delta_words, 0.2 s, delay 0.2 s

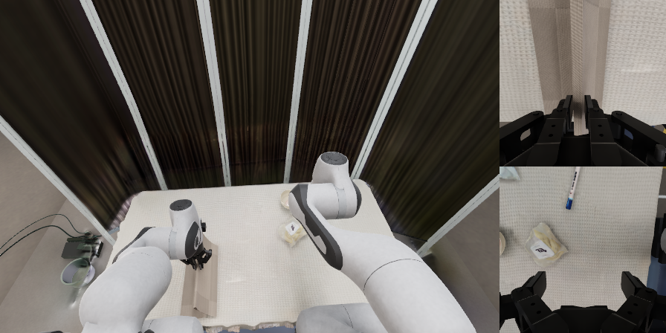R 211 767 454, 0 100 0, 4 0 -100, 85. L -237 920 363, 0 98 -19, 100 1 7, 14. Camera 1086, -3 71 70, 100 4 0

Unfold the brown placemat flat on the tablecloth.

L left 1 up 3 away 2 cw 1 close 14
